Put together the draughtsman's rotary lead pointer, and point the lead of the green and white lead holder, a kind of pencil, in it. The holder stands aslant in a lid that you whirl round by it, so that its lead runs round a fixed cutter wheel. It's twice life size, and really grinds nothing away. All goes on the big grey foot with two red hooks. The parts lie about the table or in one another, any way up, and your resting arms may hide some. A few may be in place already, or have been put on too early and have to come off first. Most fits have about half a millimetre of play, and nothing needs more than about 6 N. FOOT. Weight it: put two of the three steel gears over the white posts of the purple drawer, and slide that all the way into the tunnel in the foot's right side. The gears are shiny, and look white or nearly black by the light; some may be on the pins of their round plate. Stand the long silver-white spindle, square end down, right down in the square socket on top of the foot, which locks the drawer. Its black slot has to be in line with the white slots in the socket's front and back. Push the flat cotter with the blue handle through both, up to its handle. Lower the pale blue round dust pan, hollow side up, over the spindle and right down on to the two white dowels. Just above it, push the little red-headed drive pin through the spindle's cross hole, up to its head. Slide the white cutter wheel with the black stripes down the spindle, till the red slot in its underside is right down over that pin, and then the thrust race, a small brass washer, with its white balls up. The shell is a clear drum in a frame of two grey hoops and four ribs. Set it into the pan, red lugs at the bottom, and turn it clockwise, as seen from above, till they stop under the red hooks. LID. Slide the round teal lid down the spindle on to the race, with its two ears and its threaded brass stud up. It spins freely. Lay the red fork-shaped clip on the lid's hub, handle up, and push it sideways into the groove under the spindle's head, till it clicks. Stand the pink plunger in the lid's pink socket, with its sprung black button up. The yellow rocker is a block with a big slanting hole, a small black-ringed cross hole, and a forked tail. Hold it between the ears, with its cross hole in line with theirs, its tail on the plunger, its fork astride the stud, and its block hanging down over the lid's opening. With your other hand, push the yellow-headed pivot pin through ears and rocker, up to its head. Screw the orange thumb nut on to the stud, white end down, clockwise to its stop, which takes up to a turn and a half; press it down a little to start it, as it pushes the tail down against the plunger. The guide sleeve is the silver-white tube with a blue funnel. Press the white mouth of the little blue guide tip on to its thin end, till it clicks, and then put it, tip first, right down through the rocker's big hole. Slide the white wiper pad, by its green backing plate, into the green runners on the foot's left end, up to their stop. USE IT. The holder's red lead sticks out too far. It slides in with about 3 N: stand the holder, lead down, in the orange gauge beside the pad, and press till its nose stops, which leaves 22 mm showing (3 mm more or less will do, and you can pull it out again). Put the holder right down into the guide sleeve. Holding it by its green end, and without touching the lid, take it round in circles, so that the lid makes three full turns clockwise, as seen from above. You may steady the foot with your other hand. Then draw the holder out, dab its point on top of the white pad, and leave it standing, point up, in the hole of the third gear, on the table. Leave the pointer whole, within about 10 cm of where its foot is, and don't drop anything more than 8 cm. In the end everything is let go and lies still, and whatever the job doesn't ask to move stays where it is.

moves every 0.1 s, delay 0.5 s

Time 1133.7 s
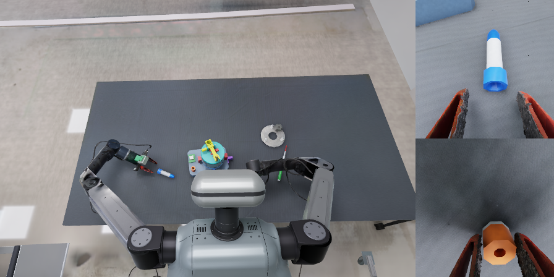C566 R543800314496600497419495442024 L424793331579555472466501406041

R501468503
R501478504
R501490505
R502498502
R502499500
R502499500
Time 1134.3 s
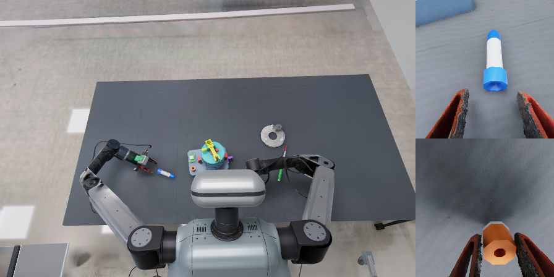C566 R543794313496600495419494442024 L424793331579555472466501406041

hold
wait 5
R498497503500498500490
R492488513500494500490
R482474526501489500490
R470458539503484501490
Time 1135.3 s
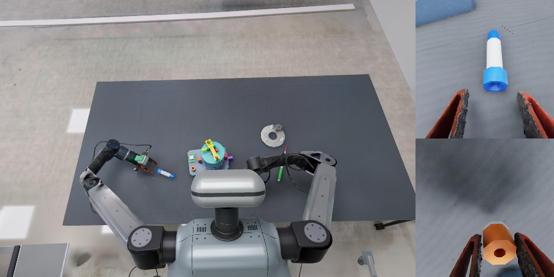C566 R543790314496600497419495442024 L424793331579555472466501406041

R461442545504480501490
R456428545505478500490
R451417540506477501490
R449411531506476501490
R451411520506477500490
R453416509506480500490
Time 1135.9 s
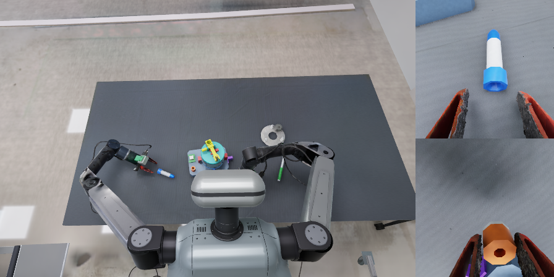C566 R537780322498600494431494428024 L424793331579555472466501406041

R459427501505483500490
R467444497504486500490
R478465497503492501490
R488484498502497501490
R495495500
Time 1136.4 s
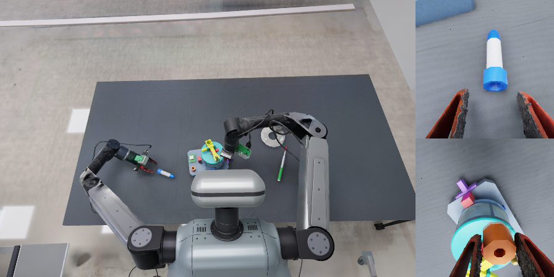C566 R517742335499600496463496407024 L424793331579555472466501406041

R498499500
R498500500
R498500500
R498500500
R498500500
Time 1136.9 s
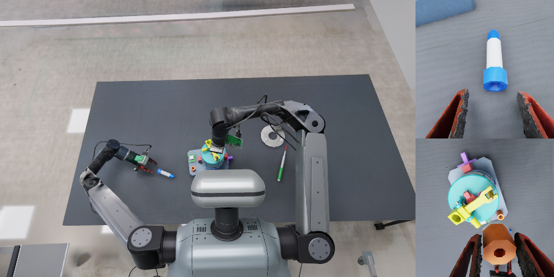C566 R507723334499600500479499402024 L424793331579555472466501406041

hold
R500513501
R500542502
R501566499
R502561492497499499490
R502534491497500499490
R501511496
R501502500
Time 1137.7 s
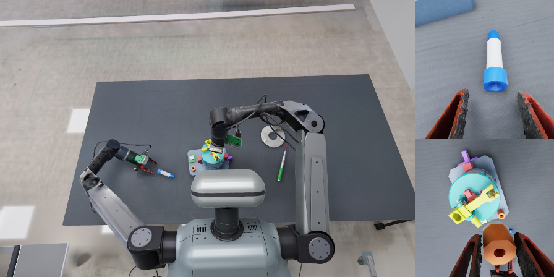C566 R506726335498600501479501402024 L424793331579555472466501406041

hold
hold
hold
hold
R502503500
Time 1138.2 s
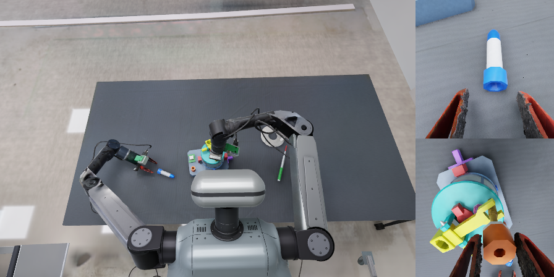C566 R506743333499600499478499402024 L424793331579555472466501406041

R503505500500500501490
R503506499
R503506500
R501506500
R500506500
R500506500
R500505499
R501505499
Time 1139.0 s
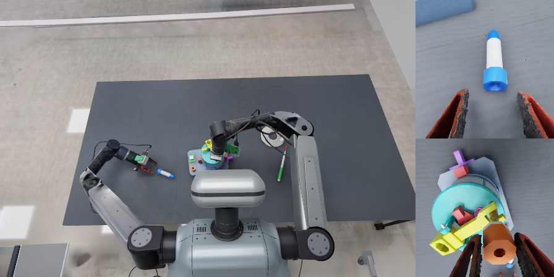C566 R507745333499600500479500402024 L424793331579555472466501406041

R501504500
R501504500
R501504500
R500504500
R501503500
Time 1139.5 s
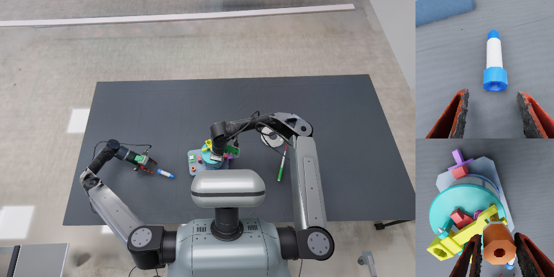C566 R507747333498600500479500402024 L424793331579555472466501406041

R501503500
R500503500
R500503500
R501503500
R501504500
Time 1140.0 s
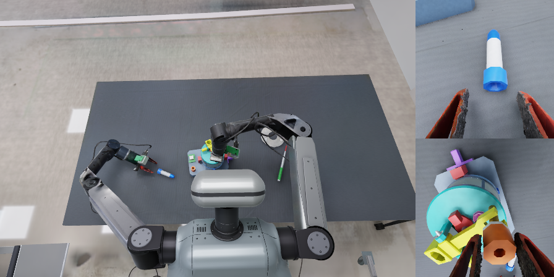C566 R507749333498600500479500402024 L424793331579555472466501406041

R501504500
R500504500
R500503500
hold
hold
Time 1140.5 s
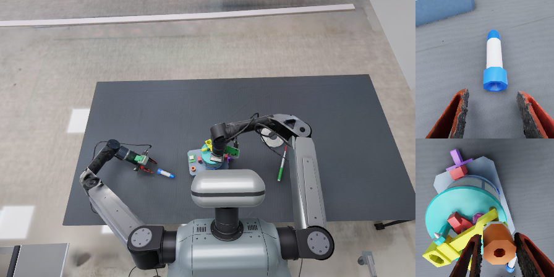C566 R507750333498600500479500402024 L424793331579555472466501406041

hold
hold
R500501500
R500502500
R500503500
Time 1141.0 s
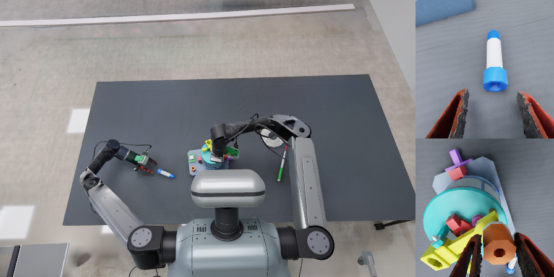C566 R507751333498600500479499402024 L424793331579555472466501406041

R500503500
R500503500
R500503500
R500503500
R501503499
R500502499
R500503500
R500504500
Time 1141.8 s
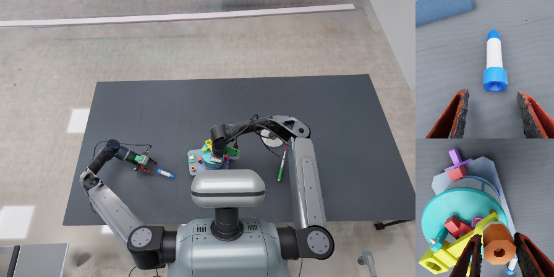C566 R507752333498600500479499402024 L424793331579555472466501406041

R500500500
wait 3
R500501500500522500490
R500501500499545500490
R500501500499550500490
R500501500499549499490
R500501500499550499490
R500502500500550500490
R500503499500527500490
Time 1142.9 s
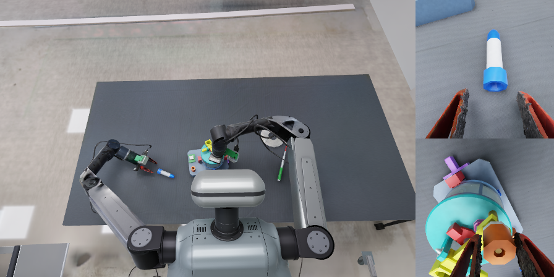C566 R507753333499600500456499410024 L424793331579555472466501406041

R498502498500504500490
R498502499500522500490
R499502500499544500490
R500502500499549499490
R500502499499550499490
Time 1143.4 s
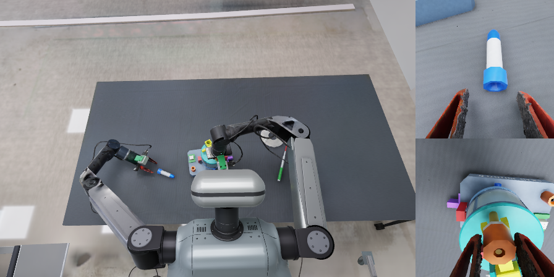C566 R507753333499600500402499480024 L424793331579555472466501406041

R500502499499550499490
R500502499499549500490
R499502499499527500490
R498502499499505500490
R498502499499522499490
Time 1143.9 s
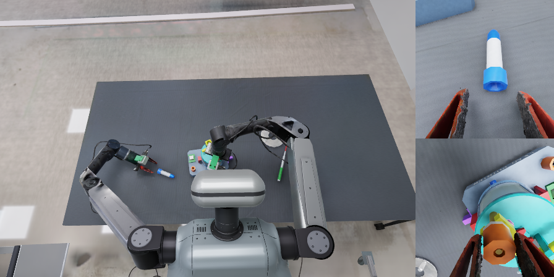C566 R507753333499600500410499543024 L424793331579555472466501406041

R499502499499545499490
R499502499499549500490
R500502499499549500490
R500502498499550500490
R499502498498550500490
